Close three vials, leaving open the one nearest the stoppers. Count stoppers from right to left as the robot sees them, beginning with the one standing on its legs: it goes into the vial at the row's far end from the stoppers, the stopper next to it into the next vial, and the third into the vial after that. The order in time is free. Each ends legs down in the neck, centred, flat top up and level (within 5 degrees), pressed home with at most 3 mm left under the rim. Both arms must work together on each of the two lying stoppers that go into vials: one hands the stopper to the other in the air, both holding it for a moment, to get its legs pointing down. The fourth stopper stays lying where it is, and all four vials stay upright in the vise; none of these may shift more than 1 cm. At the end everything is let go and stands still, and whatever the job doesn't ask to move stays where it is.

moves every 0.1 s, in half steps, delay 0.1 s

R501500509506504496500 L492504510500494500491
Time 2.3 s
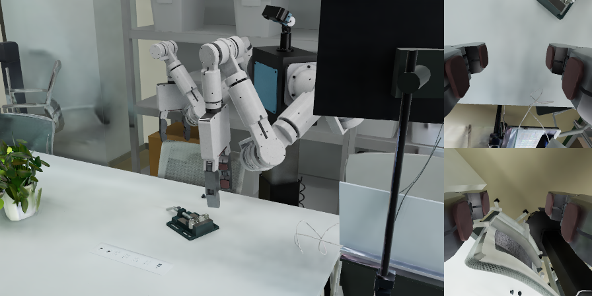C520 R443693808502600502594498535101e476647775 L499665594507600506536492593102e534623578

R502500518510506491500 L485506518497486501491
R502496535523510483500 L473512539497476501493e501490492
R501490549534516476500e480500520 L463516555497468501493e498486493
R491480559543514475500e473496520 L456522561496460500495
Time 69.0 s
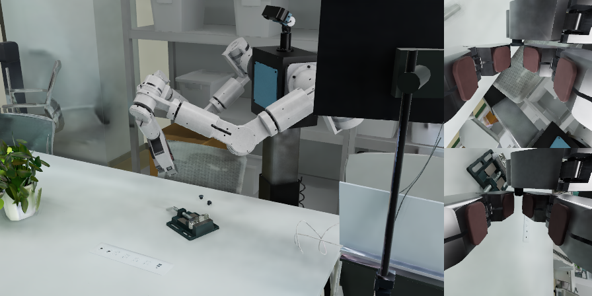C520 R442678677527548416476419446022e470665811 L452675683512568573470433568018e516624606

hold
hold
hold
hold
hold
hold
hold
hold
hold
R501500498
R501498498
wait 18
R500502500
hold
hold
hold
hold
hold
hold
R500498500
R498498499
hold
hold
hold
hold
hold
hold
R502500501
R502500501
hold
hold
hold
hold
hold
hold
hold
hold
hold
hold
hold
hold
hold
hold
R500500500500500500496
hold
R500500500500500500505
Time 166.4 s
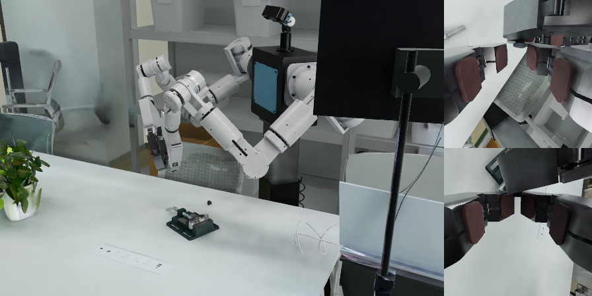C520 R443678678524570433480436426016e458648801 L451674682489573567476433570039e527643603

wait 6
L501498498
L503496499
L508490495
L515484488
L513476481
L509472476
R500500500501506492500 L498474476499500497500
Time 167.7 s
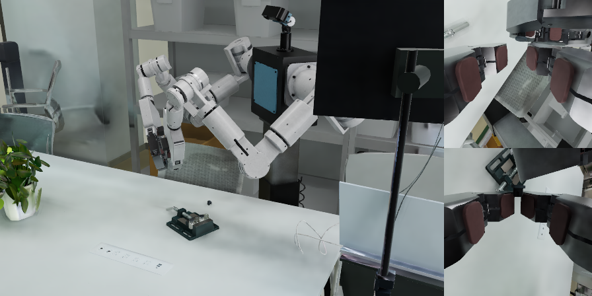C520 R443678678524570433480436426016e458648801 L454669678489573567476433570039e526641601

R499500502502512484500 L491478478
R500502504505524470500 L480482480497500497500
R500502504508534456500 L473488486498502495500
R502504505507542445500 L471490487498502495500
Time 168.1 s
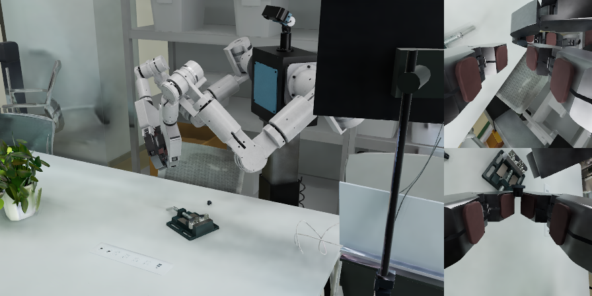C520 R442677678527568431458444429016e459650802 L450666674492575566474434571039e524635600

R502504505510550438500e516530521 L471492485496500494500
R502506507511550436500e519534524 L477498494
R501506509508548437500 L480502501499502497500
R504506508507544445500 L487510506
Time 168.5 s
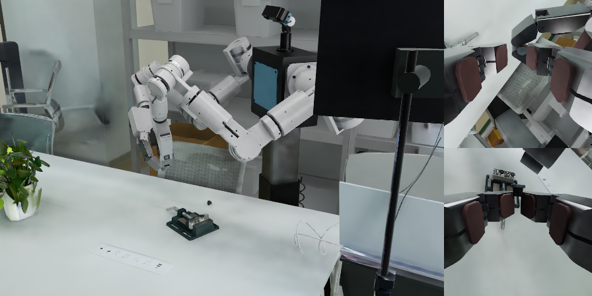C520 R443678680530558424412487455016e463657805 L445666672495576565472437572039e519626601

R502506505507538453500 L491514512
R503504503504524467500 L498514512
R503504503503516480500 L501512509
R500502500502508490500 L500506504e497508514
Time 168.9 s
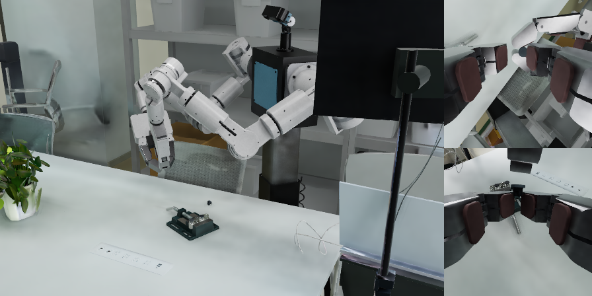C520 R443679681528553420404513475016e468663808 L444668674496576565472437573039e518626603

Re496500511 Le496504511
Re494498511
hold
hold
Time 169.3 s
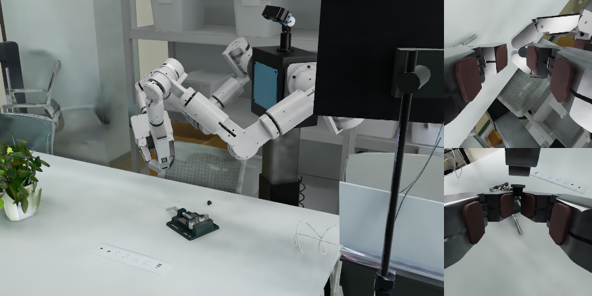C520 R444679680529553420404514475016e468663809 L443668675495576564472437573039e518627605

hold
L499498504494500498500
L498498506491500497500
L498494512488502498500
L498494516484502496500
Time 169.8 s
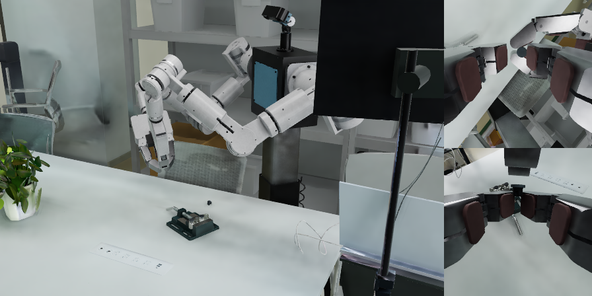C520 R444679680529553420404514475016e468663809 L443668676497580560472442576039e516623607

L498492516486502497500
L498494512490502498500
L498500506
L499504504
